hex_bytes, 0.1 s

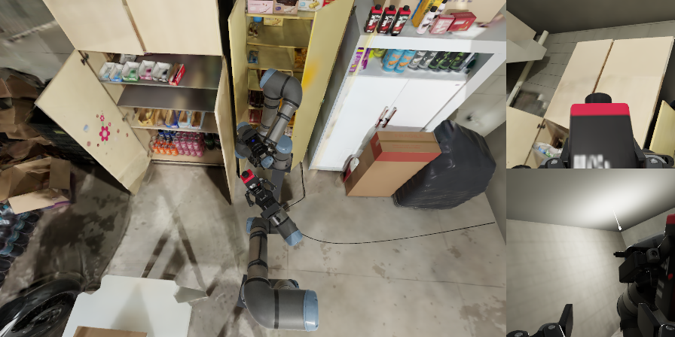R 73 987 585, 40 -25 -88, -83 31 -47, 61. L -11 955 488, -60 -36 72, 80 -37 48, 51. Camera 1725, 0 87 49, 100 0 0

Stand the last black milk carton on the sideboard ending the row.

80582F7FF7E480F7FF4E681083E8037E18027F7DEF
